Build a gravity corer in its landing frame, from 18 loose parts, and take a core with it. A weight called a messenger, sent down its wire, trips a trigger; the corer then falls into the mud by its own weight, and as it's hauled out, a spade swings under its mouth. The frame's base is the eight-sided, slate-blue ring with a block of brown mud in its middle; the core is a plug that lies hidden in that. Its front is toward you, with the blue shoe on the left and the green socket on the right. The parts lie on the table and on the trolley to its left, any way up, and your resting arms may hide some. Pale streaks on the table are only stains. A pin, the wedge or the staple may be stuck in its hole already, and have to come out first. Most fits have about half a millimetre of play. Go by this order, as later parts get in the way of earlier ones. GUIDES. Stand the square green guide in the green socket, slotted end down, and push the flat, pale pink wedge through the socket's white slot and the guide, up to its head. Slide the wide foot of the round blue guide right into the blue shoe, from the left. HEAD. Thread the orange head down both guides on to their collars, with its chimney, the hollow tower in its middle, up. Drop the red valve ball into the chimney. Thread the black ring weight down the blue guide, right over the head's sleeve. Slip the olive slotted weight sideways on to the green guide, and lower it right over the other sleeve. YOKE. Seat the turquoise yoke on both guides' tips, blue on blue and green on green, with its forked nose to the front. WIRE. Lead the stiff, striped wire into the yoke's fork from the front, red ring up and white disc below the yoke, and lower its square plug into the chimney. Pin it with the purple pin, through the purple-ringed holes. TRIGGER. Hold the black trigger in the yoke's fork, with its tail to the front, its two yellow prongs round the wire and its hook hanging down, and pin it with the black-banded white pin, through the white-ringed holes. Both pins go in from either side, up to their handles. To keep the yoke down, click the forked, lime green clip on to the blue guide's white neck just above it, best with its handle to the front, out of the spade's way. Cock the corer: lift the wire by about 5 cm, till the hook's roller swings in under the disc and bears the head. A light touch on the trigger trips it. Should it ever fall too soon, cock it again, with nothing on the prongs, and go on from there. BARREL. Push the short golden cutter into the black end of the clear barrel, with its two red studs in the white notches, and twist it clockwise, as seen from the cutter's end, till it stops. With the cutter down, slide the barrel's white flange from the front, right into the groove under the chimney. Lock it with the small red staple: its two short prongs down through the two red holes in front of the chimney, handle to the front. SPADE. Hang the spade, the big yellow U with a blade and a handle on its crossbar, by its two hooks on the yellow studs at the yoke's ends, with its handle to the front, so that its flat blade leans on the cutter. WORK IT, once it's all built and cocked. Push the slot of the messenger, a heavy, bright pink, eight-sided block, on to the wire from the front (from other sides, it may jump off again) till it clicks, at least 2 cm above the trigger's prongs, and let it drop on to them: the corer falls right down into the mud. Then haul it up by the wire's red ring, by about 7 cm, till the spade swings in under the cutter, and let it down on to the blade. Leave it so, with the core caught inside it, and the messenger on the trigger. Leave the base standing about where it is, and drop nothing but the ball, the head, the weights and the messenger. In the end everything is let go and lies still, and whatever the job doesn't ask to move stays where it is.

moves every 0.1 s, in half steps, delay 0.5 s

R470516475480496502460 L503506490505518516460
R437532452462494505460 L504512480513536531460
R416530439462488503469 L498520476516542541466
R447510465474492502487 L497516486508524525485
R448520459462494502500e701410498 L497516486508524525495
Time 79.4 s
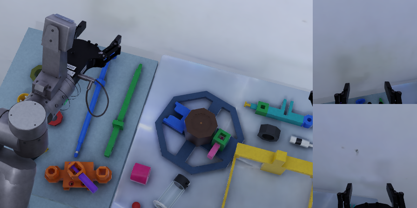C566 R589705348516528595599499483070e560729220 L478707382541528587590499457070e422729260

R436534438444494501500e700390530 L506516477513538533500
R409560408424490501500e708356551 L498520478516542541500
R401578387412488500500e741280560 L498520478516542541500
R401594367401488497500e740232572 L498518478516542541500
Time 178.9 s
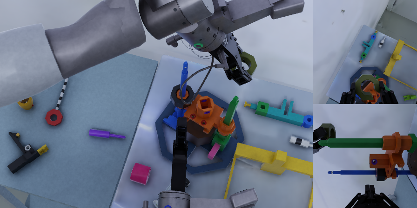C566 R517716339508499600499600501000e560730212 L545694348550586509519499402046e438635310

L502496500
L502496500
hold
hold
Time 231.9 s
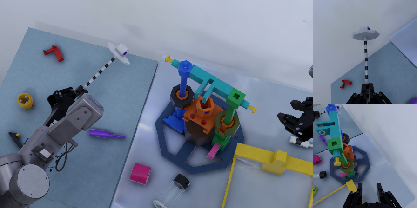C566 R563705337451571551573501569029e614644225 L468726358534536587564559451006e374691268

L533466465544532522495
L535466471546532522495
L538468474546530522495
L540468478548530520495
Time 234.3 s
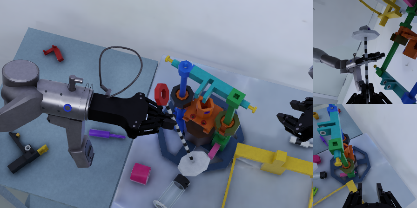C566 R563705337451571551573501569029e614645225 L515693328595520478516531594006e390681295

L538468545519508510495
L523488530509502505495
L509492509
hold
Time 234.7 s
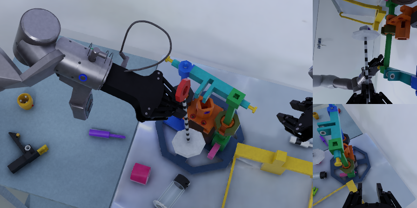C566 R563705337451571551573501569029e614645225 L518687330585544472529506596006e399674304

hold
hold
hold
hold
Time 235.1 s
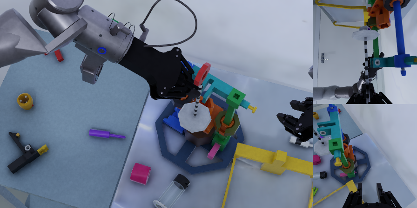C566 R563705337451571551573501569029e614645225 L523683336582551473532500595006e407667309

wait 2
L500502504
L501502510
L505502512
L507500513
L509500513e511482505
L509500513e509478505
L507502515
L507500515
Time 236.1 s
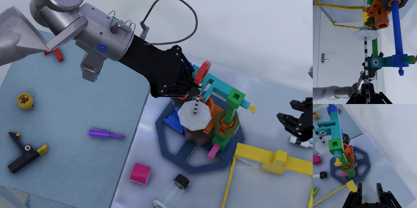C566 R563705337451571551573501569029e614645225 L523683337582551473532500595006e408666310

L509500511
L509500511
L509500511
L507500513
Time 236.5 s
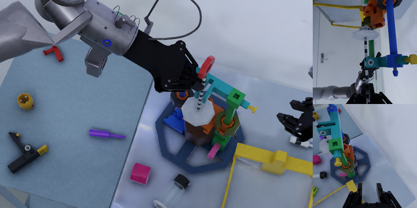C566 R563705337451571551573501569029e614645225 L525683339582551473532499595006e410664311

L509500513e513482505
L509500513e513478505
L507500515
L507500515
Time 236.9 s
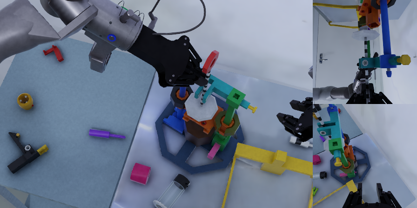C566 R563705337451571551573501569029e614645225 L526683342582551473532500595006e413663312

L505504508
L502508504
L500508502
L500510500
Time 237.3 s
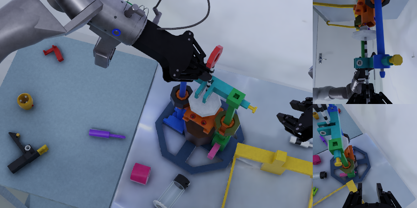C566 R563705337451571551573501569029e614645225 L528683344582551473532499595006e415661312

L500508500e496490498
L500508500e496488498
L496508504
L498506502
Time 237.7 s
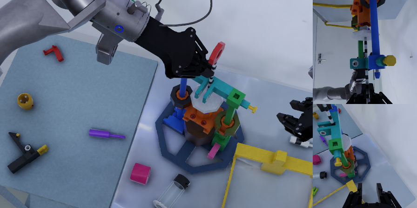C566 R563705337451571551573501569029e614645225 L529684345582551473532499595006e416660313

L498510502
L498514502
L498518502
L498520500
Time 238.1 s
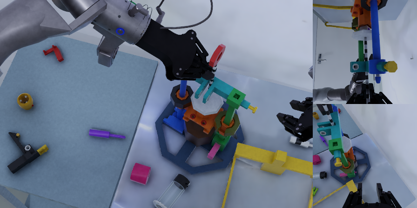C566 R563705337451571551573501569029e614645225 L529685345582551472532499595006e416659313

L498518500
L498514502e496492498
L498508502e498490500
L496504502
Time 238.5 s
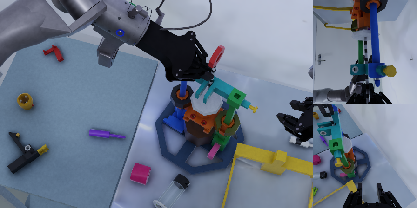C566 R563705337451571551573501569029e614645225 L529687345582551473532499595006e416660313

hold
hold
hold
hold
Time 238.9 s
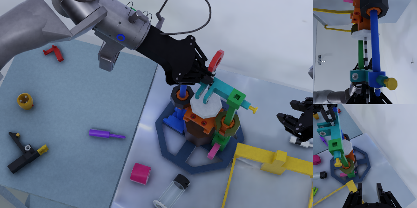C566 R563705337451571551573501569029e614645225 L529689345582551472532499595006e415660313

L498502502500500500514
L500502502500500500512
L500502500500500500510
hold
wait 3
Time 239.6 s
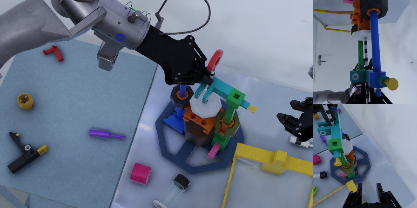C566 R563705337451571551573501569029e614645225 L529690345582551473532499595016e415659313

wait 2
L477486508
L453472514
L423470511503502506500
L403478499503508510500
L396504500510506519500
L398528505516502525500
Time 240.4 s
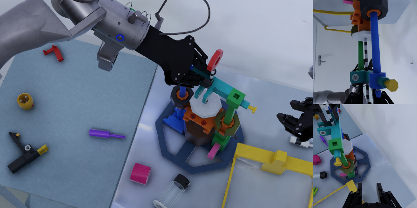C566 R563705337451571551573501569029e614645225 L526689345581551472533500594017e413658312

L410552502517500535500e460458476
L418570502518500541500e474452480
L424582505519502549500
L428586509515500549500
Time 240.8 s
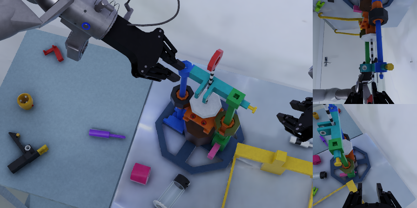C566 R563705337451571551573501569029e614645225 L509687346576558471536499593017e406655309

L436586504509498549500
L436586500505496550500e531456505
L439586488500492548500e535454505
L434588482499486550500
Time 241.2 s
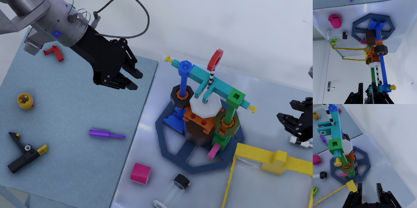C566 R563705337451571551573501569029e614645225 L490703348553582481537498593017e401648306

L450596484506482542500
L467602493515482535500
L477594488517486527500e531492509
L487582485518490520500e533490509
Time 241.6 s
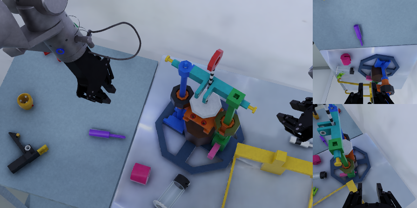C566 R563705337451571551573501569029e614645225 L477721347523596485531507595017e405643307

L487544493511496515500
L495514492503500506500
hold
hold
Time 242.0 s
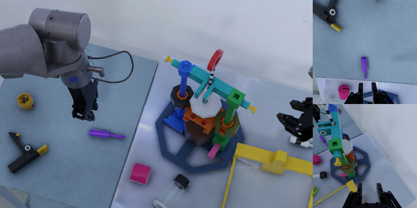C566 R563705337451571551573501569029e614645225 L472738346505600495518504598017e409642308

hold
hold
L498532500498498500510
L498564498498498500510
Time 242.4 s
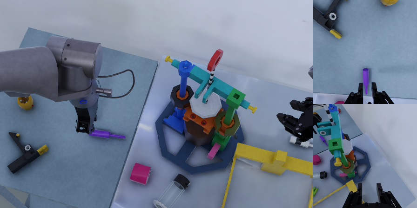C566 R563705337451571551573501569029e614645225 L470743345499600500516500599017e412642309

L499564494498500500507
L501546492
L502522498e513504505
L504508498e512496503
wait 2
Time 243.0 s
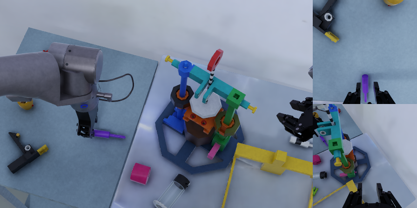C566 R563705337451571551573501569029e614645225 L469752345499600500515500599026e413644310

hold
hold
L500500500500500500473
L500500500498500500473
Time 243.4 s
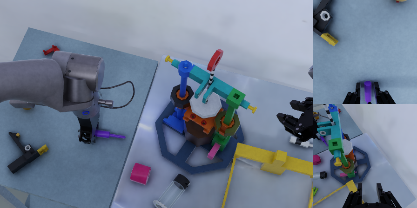C566 R563705337451571551573501569029e614645225 L470755345499600500515501599026e414646311

L500500500498500500484
L500500500500500500487
L500500498500500500487
L500500498500500500487
hold
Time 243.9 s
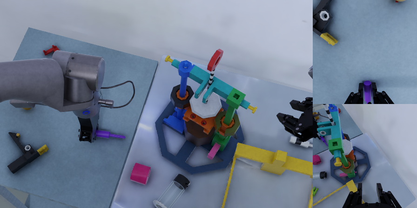C566 R563705337451571551573501569029e614645225 L470755345499600499515501599013e415646311

hold
L500476500
L502452500
L522444482487484487490
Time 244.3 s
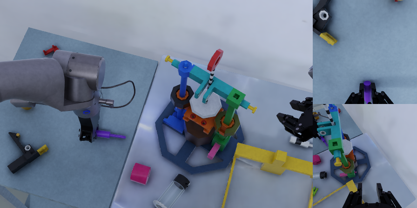C566 R563705337451571551573501569029e614645225 L470755345499600499516501599013e415645311

L541448460476470474490
L548456453471462467490
L552462449469460465490
L554468453469460465490
L556468457469462467490
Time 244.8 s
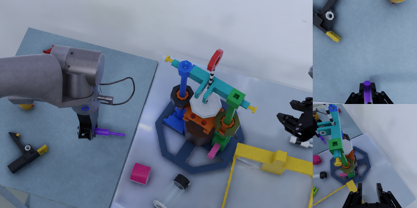C566 R563705337451571551573501569029e614645225 L472748343502600495511505599013e412644310

L557472463467462467490
L559474466467462465490
L558478471467460465490
L558478471467460467490
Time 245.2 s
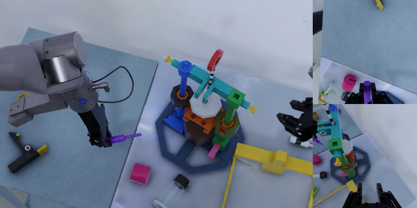C566 R563705337451571551573501569029e614645225 L484738332534591476484530594013e402649307

L558478471467460467490
L560478470467462465490
L558478471467462467490
L558480471467462467490
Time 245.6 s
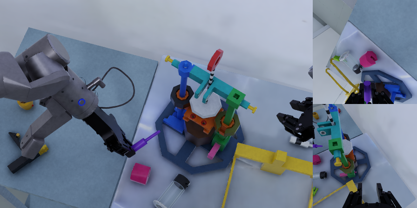C566 R563705337451571551573501569029e614645225 L495732326559575470472554579013e396656304

L558480473467462467490
L558484475467462467490
L562484480467462467490
L565488486465462467490
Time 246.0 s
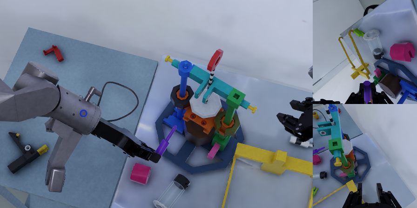C566 R563705337451571551573501569029e614645225 L510726321586547478469580551013e389665299

L569488488465464465490
L569488488467464465490
L547494508476476476490
L523498528485488487490
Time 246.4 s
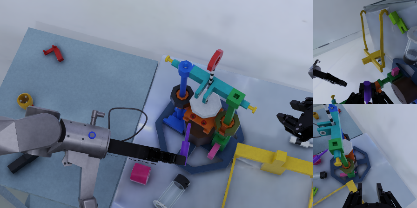C566 R563705337451571551573501569029e614645225 L522721319598521498480595523013e390673298

L505498534495492494490e508520495
L503498510e501514494
hold
hold
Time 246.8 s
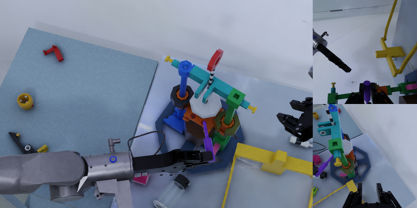C566 R563705337451571551573501569029e614645225 L533719320599502517497600501013e394682299

hold
hold
hold
hold
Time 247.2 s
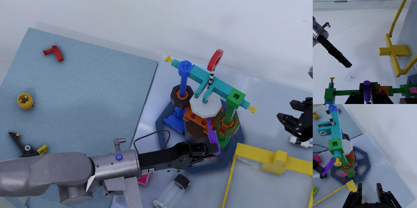C566 R563705337451571551573501569029e614645225 L533718323598501519499600500013e396685299

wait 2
L500498502500502500490
L498498504502504500490
L497498508
L499496508
L499496508
L499498508
L499498508
L499496506
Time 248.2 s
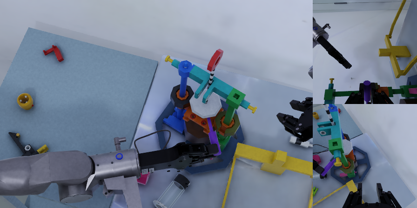C566 R563705337451571551573501569029e614645225 L533718324598501517499600500013e396685299

L497496510
L497498514
L496498518
L496498518
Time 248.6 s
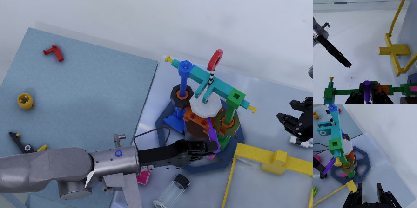C566 R563705337451571551573501569029e614645225 L533719325598501517499600500013e396685299

L496498518
L498498518
L498498518
L497498516
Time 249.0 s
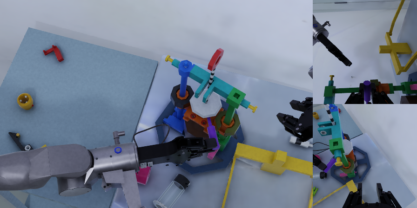C566 R563705337451571551573501569029e614645225 L532718327599501517499600500013e396684299

L495498516
L495498516
L496498518
L498498518
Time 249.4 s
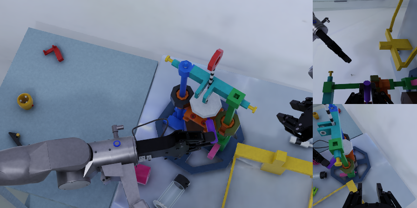C566 R563705337451571551573501569029e614645225 L532718330599501517499600501013e396684299

L497498514
L499498508
L498500504
L498500504
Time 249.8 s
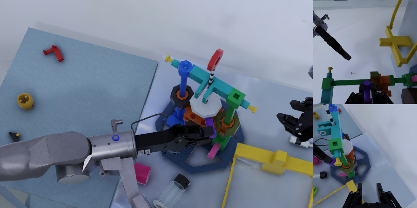C566 R563705337451571551573501569029e614645225 L531718333599501517499600500013e397684300

L498500504
L498498504
hold
hold
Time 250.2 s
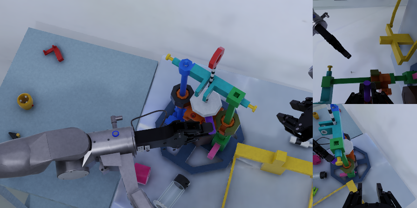C566 R563705337451571551573501569029e614645225 L531718334599501517499600500014e397684300

L498500502500498500514
L498500502500498500512
L498500502500500500510
hold
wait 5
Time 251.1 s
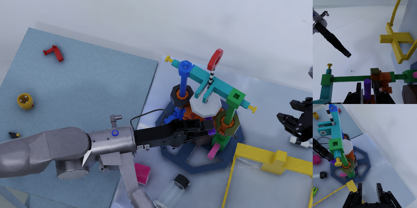C566 R563705337451571551573501569029e614644227 L531718335598501518499600500024e396683299

R513532505484494479500 L471500493
R525564508470488461500 L443500489
R527574514466484453500 L413514490507504511500
R529576513464484453500 L396524487516508523500
R531578513463486451500 L387526494523510532500
R531582511463486451500e420504610 L387528496523512536500
R529582509464484453500e411526607 L389526498526512538500
R525582512464484455500 L389526498526512538500
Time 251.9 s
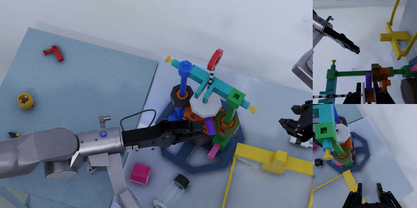C566 R567715337465587534567498574029e608640238 L521718332599502515497600503024e389680295

R525580512464484455500 L389524498525512536500
R527578510466486455500 L390524500525512536500
R515548507481492472500e434564546 L389524498525512536500
R500520504493496491500e487538511 L389522498527512536500
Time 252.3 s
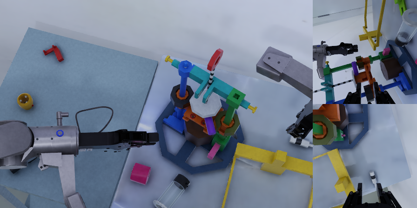C566 R574731339495600507558497581029e592639259 L499725330597525508474594522024e377670286

R496502502 L391520498527512534500
L391520498525514534500
L391522498525514536500
L394522500527512536500
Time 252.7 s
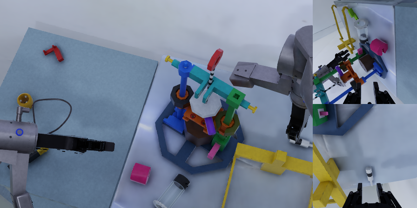C566 R579744340524596486549500587029e574648274 L474732328586551505452576544024e368663273

L393522496525512534500
L393522494525512534500
L407518495523512530500e494472456
L423516493518510524500e497470466
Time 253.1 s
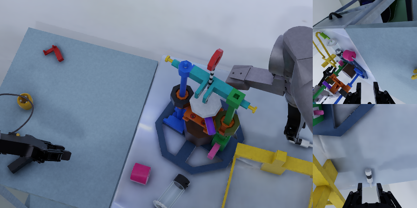C566 R579744340523596486550501587029e573651275 L454737327572569507442554561024e365660262

L455512494507506515500
L486506495
hold
hold
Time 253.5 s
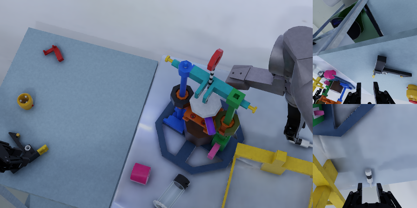C566 R579744340523596486550501587029e573651275 L431742327553583517439524575024e362657252

hold
R506530497 L516528505500500500505
R511560493 L531554509502500500505
R511560489 L530554503
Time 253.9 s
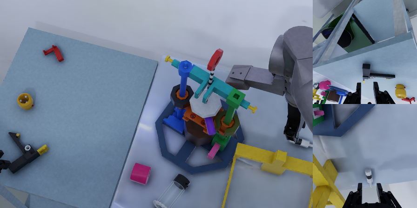C566 R579744340523596486550501587029e573652275 L427743326550585518439520576024e362655251

R507544491500502500500 L520540500
R504520498e510518495 L508520501
R502508498e510510495 L502508498
R496502498
hold
